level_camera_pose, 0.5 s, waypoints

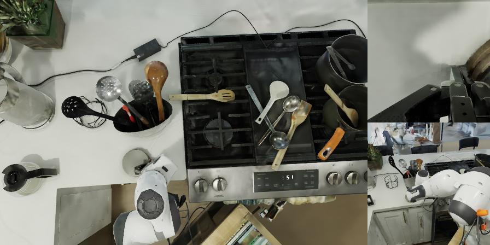R -118 923 41, -10 94 33, -99 -9 -7, 0. Camera 942, 0 98 22, 100 0 0
R470731260490594533401491493000

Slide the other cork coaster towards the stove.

R466728261491594533400493494000
